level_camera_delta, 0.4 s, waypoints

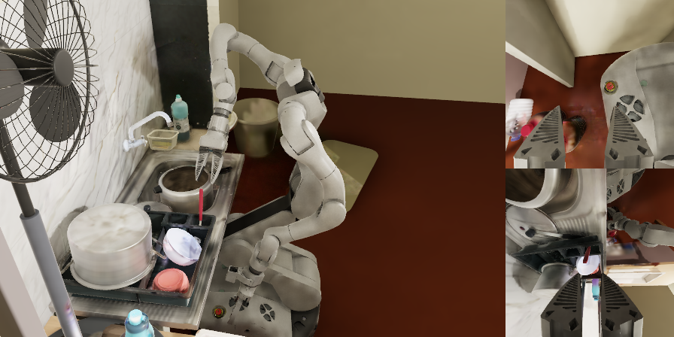R -177 966 1346, -23 70 -68, 95 2 -30, 48. L -80 1540 1197, -37 92 -9, 16 17 97, 119. Base. Camera 1206, 0 56 83, 100 0 0

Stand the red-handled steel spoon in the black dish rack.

R503476523500499500502 L499500500500500500500 B500500500
